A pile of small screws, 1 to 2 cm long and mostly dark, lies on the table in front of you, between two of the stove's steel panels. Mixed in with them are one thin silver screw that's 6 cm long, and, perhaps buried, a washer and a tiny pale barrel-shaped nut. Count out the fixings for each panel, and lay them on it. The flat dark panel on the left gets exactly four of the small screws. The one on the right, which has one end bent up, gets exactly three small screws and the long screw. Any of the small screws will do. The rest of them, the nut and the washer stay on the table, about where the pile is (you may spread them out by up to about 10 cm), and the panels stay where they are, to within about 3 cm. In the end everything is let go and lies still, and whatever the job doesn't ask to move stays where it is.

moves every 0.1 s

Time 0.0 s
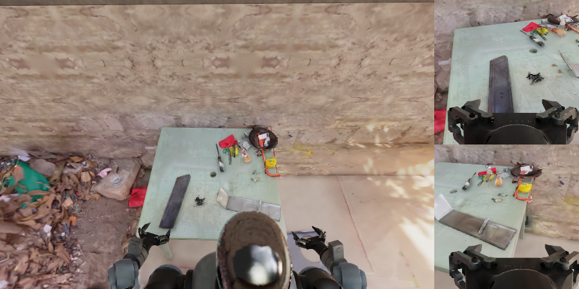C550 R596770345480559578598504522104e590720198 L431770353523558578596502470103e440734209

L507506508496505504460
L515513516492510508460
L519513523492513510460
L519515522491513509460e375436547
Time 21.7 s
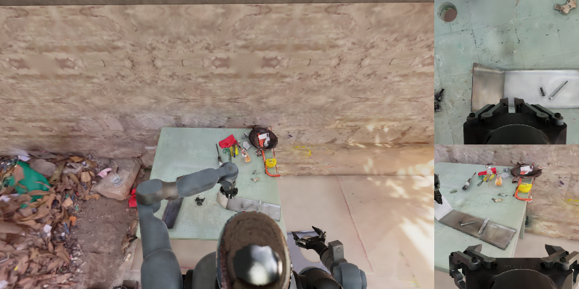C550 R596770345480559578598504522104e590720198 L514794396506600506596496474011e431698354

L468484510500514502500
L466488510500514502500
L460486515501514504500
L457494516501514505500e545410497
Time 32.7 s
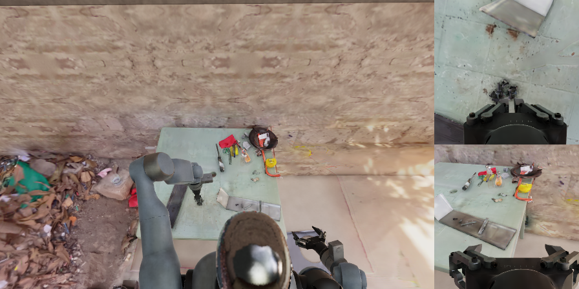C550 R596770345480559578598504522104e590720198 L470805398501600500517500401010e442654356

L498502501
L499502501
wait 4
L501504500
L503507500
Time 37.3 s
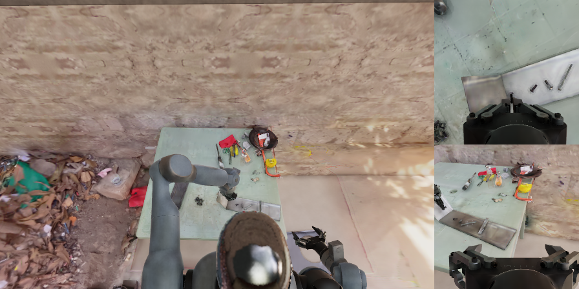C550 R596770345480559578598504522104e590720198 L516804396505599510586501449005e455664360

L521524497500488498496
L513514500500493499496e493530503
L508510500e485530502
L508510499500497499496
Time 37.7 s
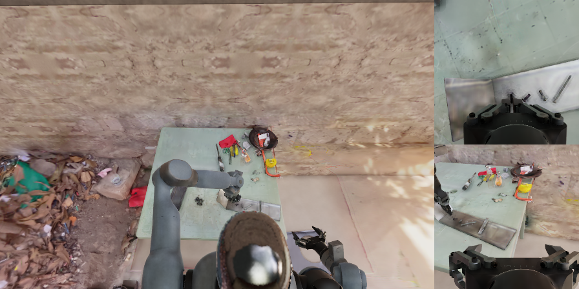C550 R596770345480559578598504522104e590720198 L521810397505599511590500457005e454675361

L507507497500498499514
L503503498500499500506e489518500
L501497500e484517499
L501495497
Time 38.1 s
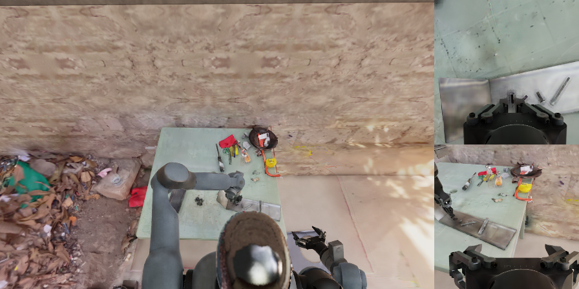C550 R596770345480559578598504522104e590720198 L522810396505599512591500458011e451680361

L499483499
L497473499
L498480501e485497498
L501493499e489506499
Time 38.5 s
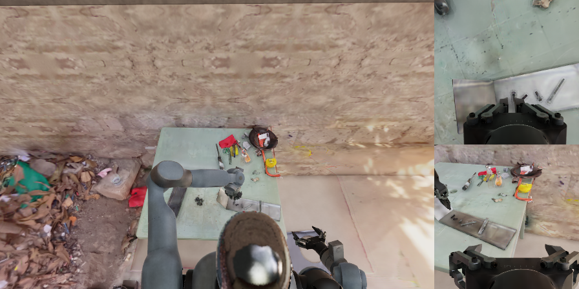C550 R596770345480559578598504522104e590720198 L521802397505599512591501458011e447677361

L501503495
L501502497
hold
hold
L487489499499496500500
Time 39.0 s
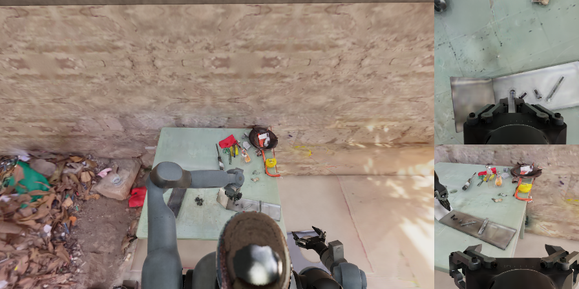C550 R596770345480559578598504522104e590720198 L521803396505599511591500459011e445678360

L474478500498491500500
L469472504498488500500
L472473502498488500500e465497491
L471479501498489500500e463504490
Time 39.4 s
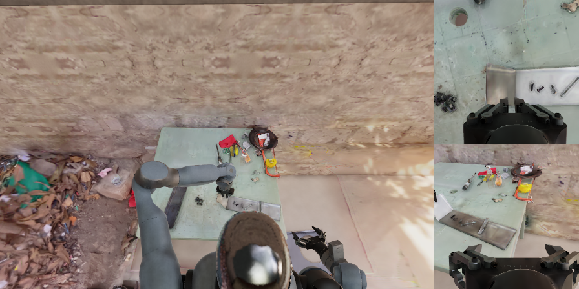C550 R596770345480559578598504522104e590720198 L508793397503600509597500474011e434675357

L470484499498489499500
L468495498498489500500
L466500501498488500500e470513488
L465509501498488500500e471523487
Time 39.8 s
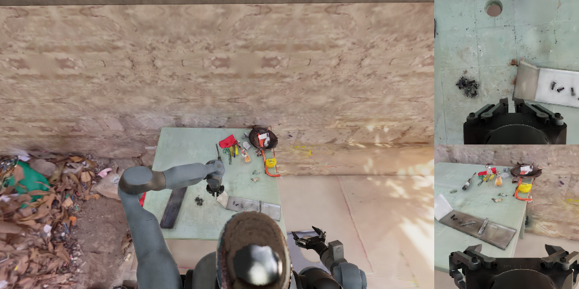C550 R596770345480559578598504522104e590720198 L495791397501600506600499490011e422677352

L468516499498488500500
L470519498497488500500
L470519500497488500500e481523488
L479513501499492501500e485524490
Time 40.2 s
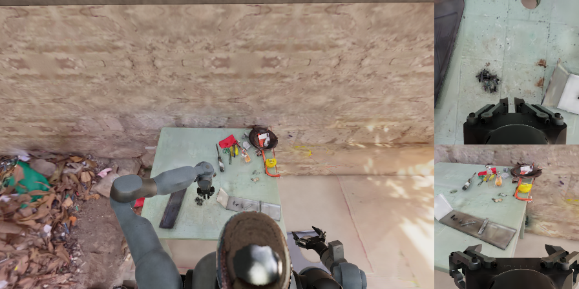C550 R596770345480559578598504522104e590720198 L482797396500600503600500506011e413684348

L484512500499493500500
L486510501499493499500
L479513501498492500500
L488509500499495500500e492519492
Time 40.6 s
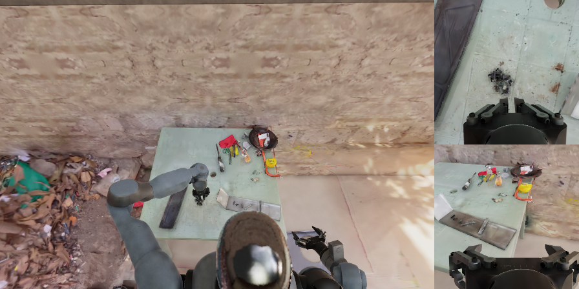C550 R596770345480559578598504522104e590720198 L477801396500600502599500515011e410689345

L490507500499496500500e492521491
L492507499499496500500
L490506500499496500500
L491505501500497500500
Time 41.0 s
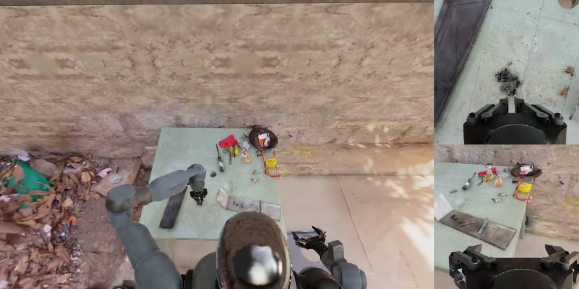C550 R596770345480559578598504522104e590720198 L473804396500600501598500519011e408694342

L492504501500497500500e495512494
L494504501499497500500e496514494
L494505500499497500500
L493504501500497500500
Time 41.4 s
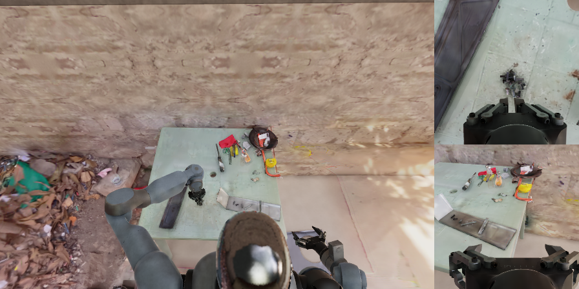C550 R596770345480559578598504522104e590720198 L471805396500600500597500522011e407698341

L494503500
L497502500
Le500506498
Le500506499
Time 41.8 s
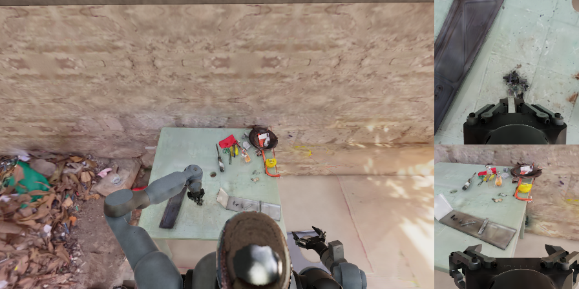C550 R596770345480559578598504522104e590720198 L470806396500600501597500524011e406699340

hold
hold
hold
L499507502
L498514503
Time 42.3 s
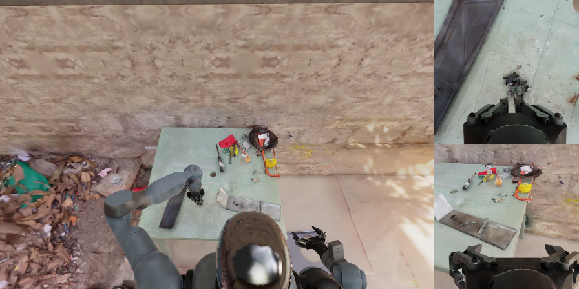C550 R596770345480559578598504522104e590720198 L470807397500600501597500524011e406700340

L498517502
L499516500
L500512500e503514498
L500510499e502514497
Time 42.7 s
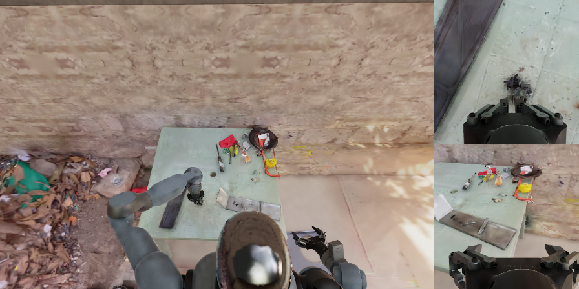C550 R596770345480559578598504522104e590720198 L469812397500600501597500524011e407703340

L501507499
L501504500
L501503500499499500489
L501502500499499500489
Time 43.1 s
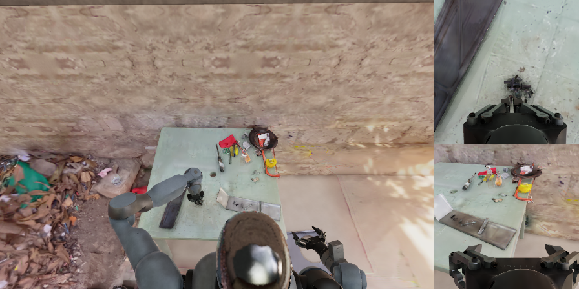C550 R596770345480559578598504522104e590720198 L469813397500600500597500524006e408705339

L501502499500500500495
L501502499500500500495
L501502499500500500495
L501499498
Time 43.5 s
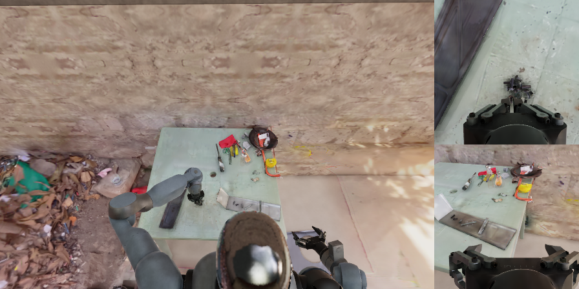C550 R596770345480559578598504522104e590720198 L469813397500600500597500524006e407705339

L501496498
L498486502504493500495
L494477508509486500495
L487468521510488499495e483498486
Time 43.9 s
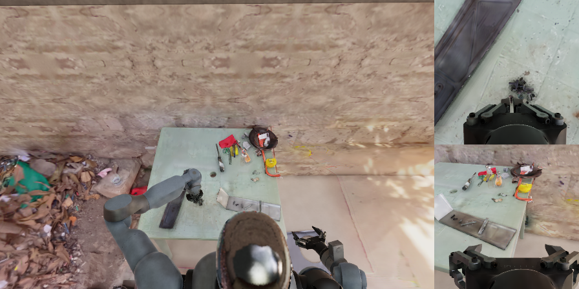C550 R596770345480559578598504522104e590720198 L467808399499600507593499536006e404704337

L482464530508492499495e487498489
L486477521504495500495
L495492508
L500498502
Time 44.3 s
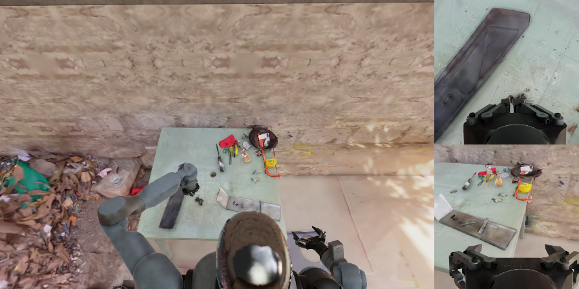C550 R596770345480559578598504522104e590720198 L463802405498599512591497541006e402703334

L499498502
L499498502
L499498502
L499498502
L499498501
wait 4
L493502509500496499495
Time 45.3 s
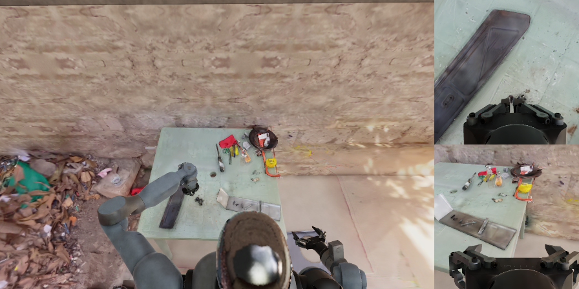C550 R596770345480559578598504522104e590720198 L462801406498599512591497542006e402703335

L486504518500492499495
L480506525500490499495
L481507525500490498495
L480507525500489498495e506513500
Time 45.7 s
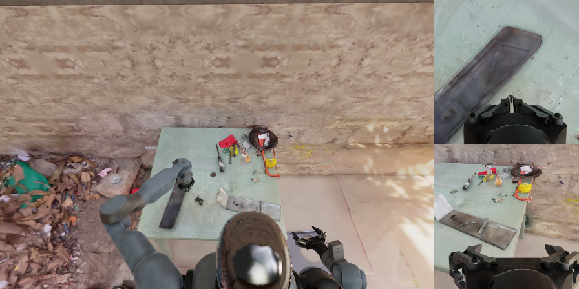C550 R596770345480559578598504522104e590720198 L455803415499599512585495553006e403704336

L479507524500489499495e508516500
L480511522500489499495
L480512522500489499495
L482515520500489499495
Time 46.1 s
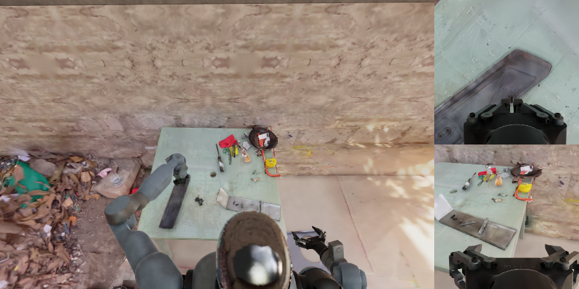C550 R596770345480559578598504522104e590720198 L447806424498599513576493565006e407709337

L484517517500489499495
L489517510499493499495e512518500
L493514506499496499495e510518498
L498510501499498499514
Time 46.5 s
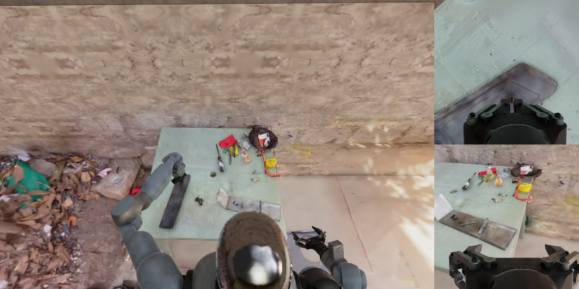C550 R596770345480559578598504522104e590720198 L443811428498599512570493571007e411713338

L499506500500499500513
L501499500500500500510
L501495499
L503483498
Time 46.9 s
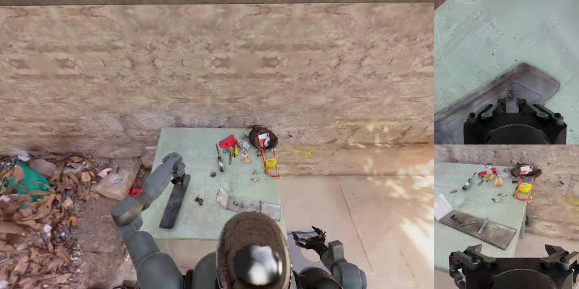C550 R596770345480559578598504522104e590720198 L443810428498599511570494571017e411713338

L504472498e493499495
L505479501e495502496
L505494500
L501504497
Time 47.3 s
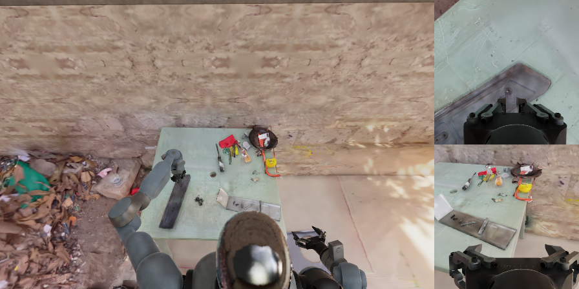C550 R596770345480559578598504522104e590720198 L444803428498599512570493571017e409713337

L501503498
L500502499
L500502499
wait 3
L511501492499495499500
L521501483498491499500
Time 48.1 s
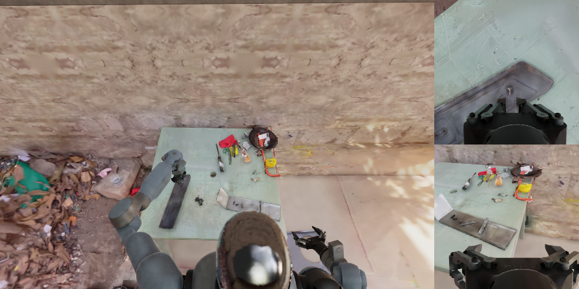C550 R596770345480559578598504522104e590720198 L445804426498599511566493575017e410714337

L530501478497491499500
L531500479497491498500
L530500479497491498492
L529501479497491499492
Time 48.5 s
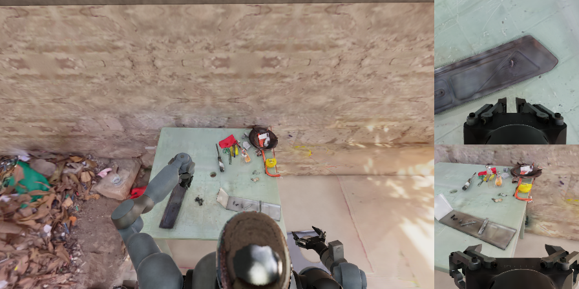C550 R596770345480559578598504522104e590720198 L457804418498600506554496584013e411716336

L520500487498495499494
L517500489498496499500
L514500488498494499500
L519501486498495499500
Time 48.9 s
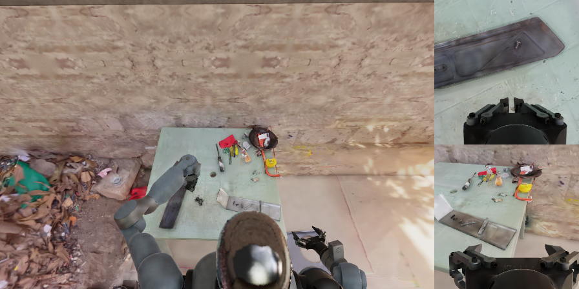C550 R596770345480559578598504522104e590720198 L464805413499600503547498588010e413718337

L512500491499497499500
L509500494499497499500
L508501494499496499500
L509501493498497500500
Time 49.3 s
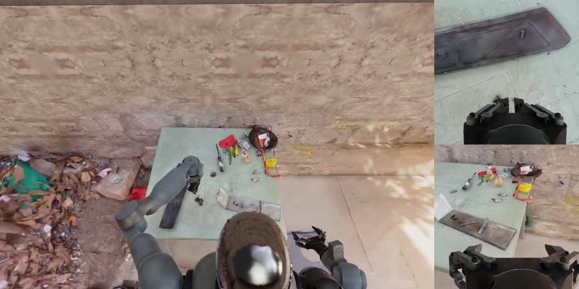C550 R596770345480559578598504522104e590720198 L467805410499600502543499590010e414719337

L509501493
L507500496499498499500
L505501496
L505501495499498500500
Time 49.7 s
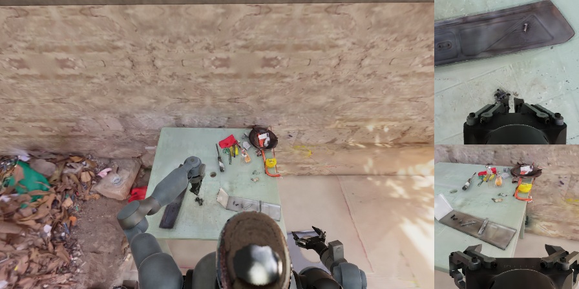C550 R596770345480559578598504522104e590720198 L470806409500600500540500591010e415720337

L506500495
L505500497500499500500
L502501498
hold
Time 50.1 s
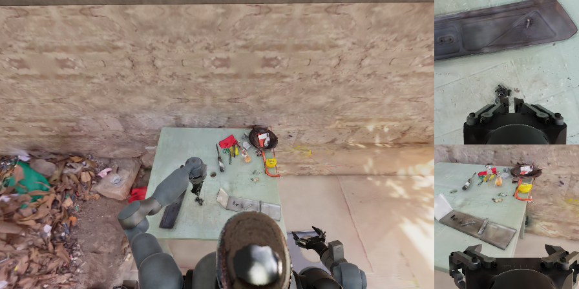C550 R596770345480559578598504522104e590720198 L471806408500600500539500592010e415720337

hold
hold
L499507500
L497514501
L497517500
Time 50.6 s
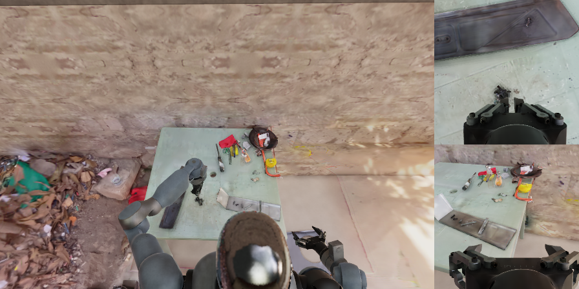C550 R596770345480559578598504522104e590720198 L471809408500600501539500592010e416721337

L497515500
L499511500
L498510499
L499507500
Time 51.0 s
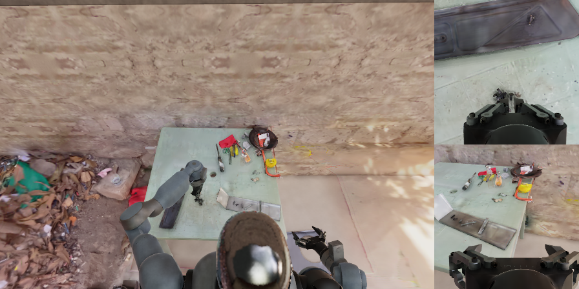C550 R596770345480559578598504522104e590720198 L471813408500600500539500592010e417723336

L499505500
L499503500500500500491
L499502500500500500491
L499502500
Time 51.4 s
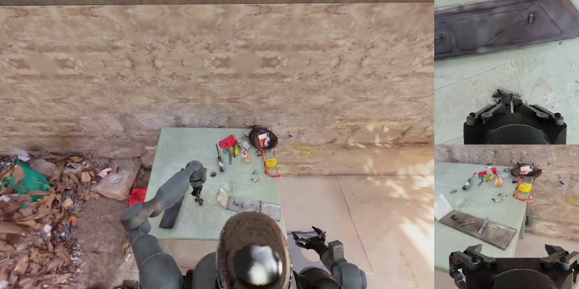C550 R596770345480559578598504522104e590720198 L471814408500600501539500592005e417723336

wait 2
L499499499
L499496499
L496486501501508501496
L492477505503516501496
L480468514505519501496
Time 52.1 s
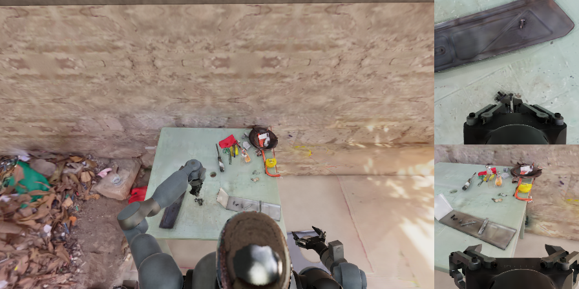C550 R596770345480559578598504522104e590720198 L468808409499600502553498585005e414720336

L468466519505519501496
L477478513504511501496
L493491506502503500496
L504498500
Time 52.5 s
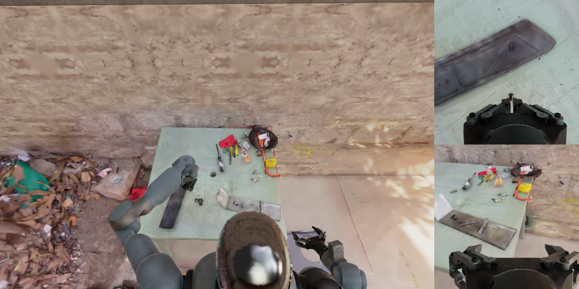C550 R596770345480559578598504522104e590720198 L461801413498600507563496577005e409716335

hold
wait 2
L489503506501505501496
L476507513502511501496
L466510517502512502496
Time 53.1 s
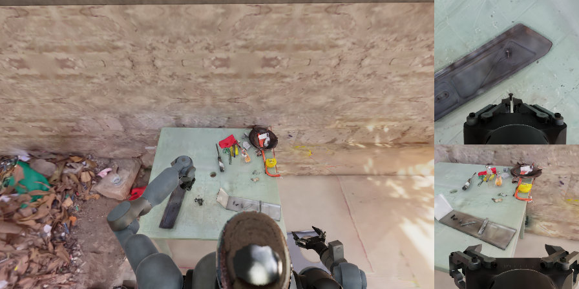C550 R596770345480559578598504522104e590720198 L456803415499600508572495569005e408715334

L464510518502512502496
L470513516502512502496
L471516514502511502496
L482512508501506501496
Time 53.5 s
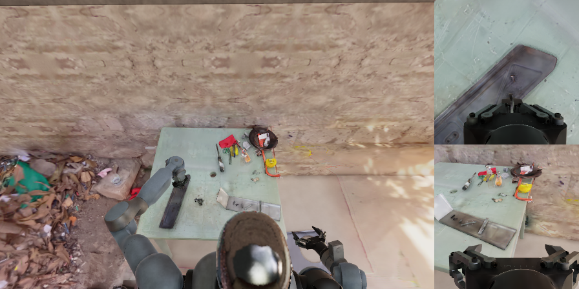C550 R596770345480559578598504522104e590720198 L445808421499599512583495556005e406714333

L488510504500503501496
L492512503501504501496
L494510501500502500514
L496505499499500500506
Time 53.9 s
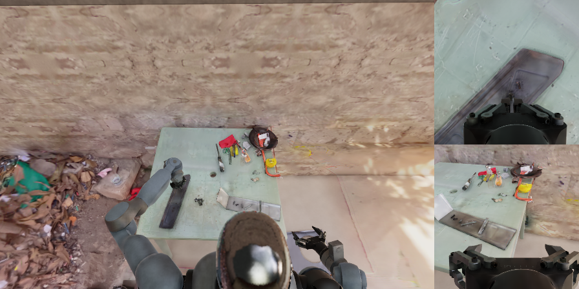C550 R596770345480559578598504522104e590720198 L442812421498599512585495553009e406714333

L498497501
L500492501e497491502
L502480500e493487501
L502470500
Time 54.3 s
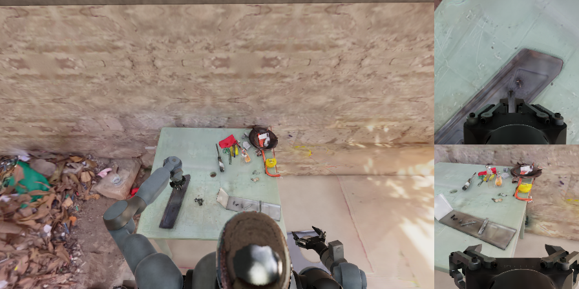C550 R596770345480559578598504522104e590720198 L443808421498599511585496553011e405712333

L503479501
L503491503
L500499501
hold
L511500492499504500500
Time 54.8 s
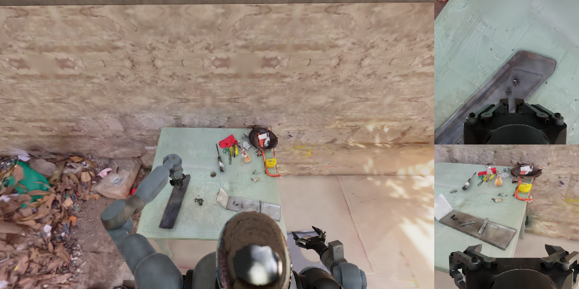C550 R596770345480559578598504522104e590720198 L444804421498599512585495552011e404710333

L522501484497509500500
L530501478496512500500
L531502478496512500500
L520501486497507500500
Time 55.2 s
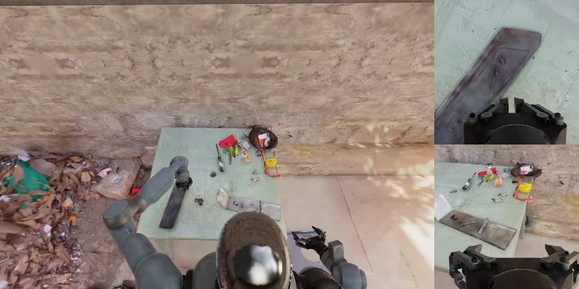C550 R596770345480559578598504522104e590720198 L454804414500600507592497540011e405710334

L517501488498506500500
L516501487498507501500e503492506
L519501486497507500500e504491508
L512499494499504500500
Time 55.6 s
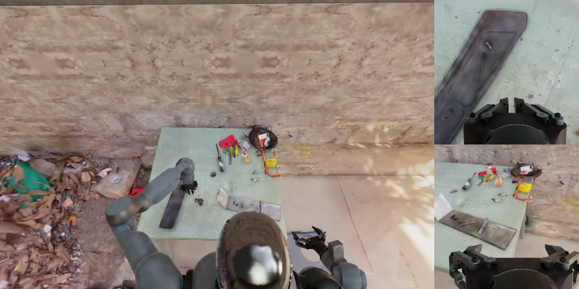C550 R596770345480559578598504522104e590720198 L461805409500600503595499532011e407709336

L508499496499504500500
L508501494499504501500
L510501494499504500500
L508500496499503500500e502491506
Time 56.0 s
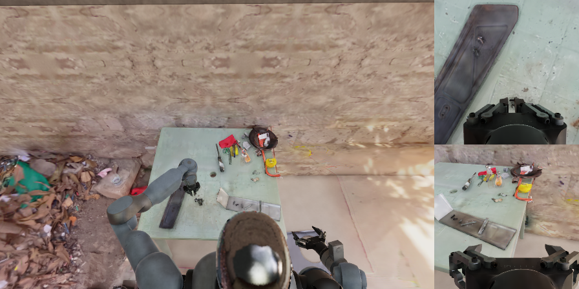C550 R596770345480559578598504522104e590720198 L464805406500600502596499528011e408709337

L506500497e502489506
L505499499500502500500
L505500497500503500500
L506501496
